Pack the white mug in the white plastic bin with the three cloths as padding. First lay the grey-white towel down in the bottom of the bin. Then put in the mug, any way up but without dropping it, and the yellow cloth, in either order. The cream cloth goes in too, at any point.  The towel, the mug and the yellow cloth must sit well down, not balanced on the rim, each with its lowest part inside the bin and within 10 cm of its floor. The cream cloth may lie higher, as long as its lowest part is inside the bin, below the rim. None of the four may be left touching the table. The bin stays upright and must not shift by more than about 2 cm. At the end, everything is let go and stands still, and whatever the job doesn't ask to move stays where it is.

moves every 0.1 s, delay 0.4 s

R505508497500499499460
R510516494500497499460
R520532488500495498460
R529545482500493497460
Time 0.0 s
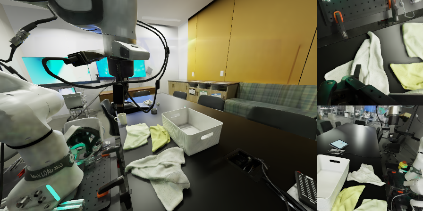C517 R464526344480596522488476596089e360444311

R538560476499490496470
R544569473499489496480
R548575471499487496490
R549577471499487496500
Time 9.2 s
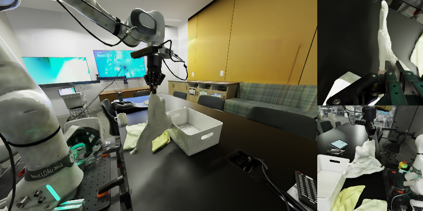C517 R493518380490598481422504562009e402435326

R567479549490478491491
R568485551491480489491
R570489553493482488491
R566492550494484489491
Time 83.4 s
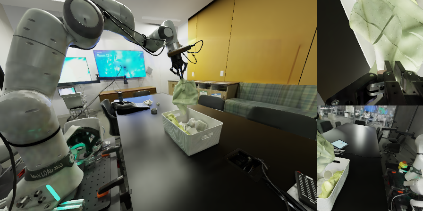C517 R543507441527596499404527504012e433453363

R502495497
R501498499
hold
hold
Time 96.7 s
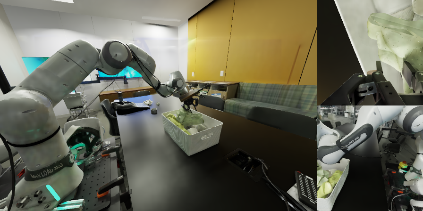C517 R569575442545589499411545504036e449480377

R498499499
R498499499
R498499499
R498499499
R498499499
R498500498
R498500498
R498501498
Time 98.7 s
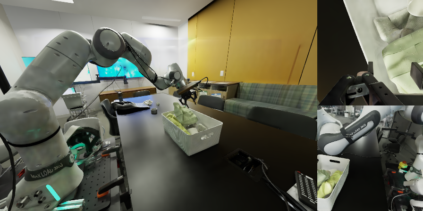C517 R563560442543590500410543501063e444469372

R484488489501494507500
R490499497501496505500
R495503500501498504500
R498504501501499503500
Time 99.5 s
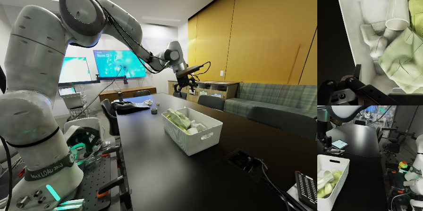C517 R551538430530595503406530486089e436453359

R503499501
R503498502
R503499502
R503500502
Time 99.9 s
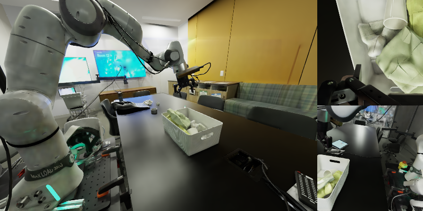C517 R551539429528596504405528486089e436453358

R502501502
R502502502
R502502501
R502502501
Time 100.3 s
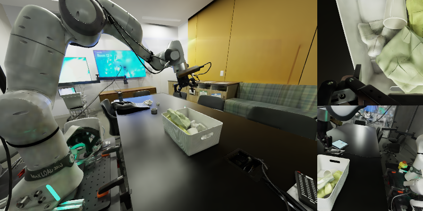C517 R551538429527596504405528486089e436453358

hold
hold
hold
hold
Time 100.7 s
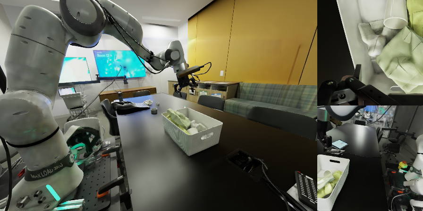C517 R551538430528596504405528486089e436453359

hold
hold
hold
hold
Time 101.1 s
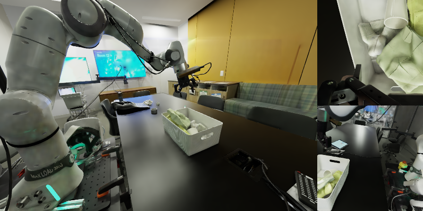C517 R551539430528596504405528486089e437453359

hold
hold
hold
hold
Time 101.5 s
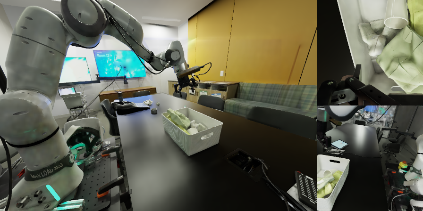C517 R551539430528596504405528486089e437453359

hold
hold
hold
hold
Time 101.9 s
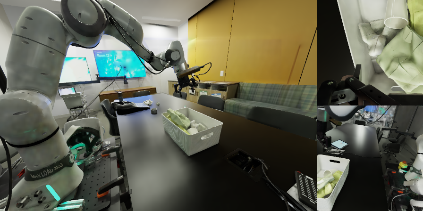C517 R551539430528596504405528486089e437453359

hold
hold
hold
hold
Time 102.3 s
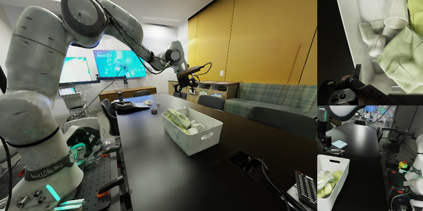C517 R551539430528596504405528486089e437453359

done
